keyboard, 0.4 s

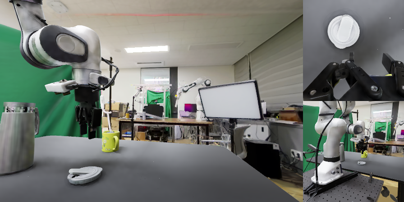R -220 83 447, 0 99 14, -79 -9 61, 57. Camera 206, 0 -8 100, 100 -1 0

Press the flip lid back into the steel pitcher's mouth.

> f26 s21 k3 e5 j1
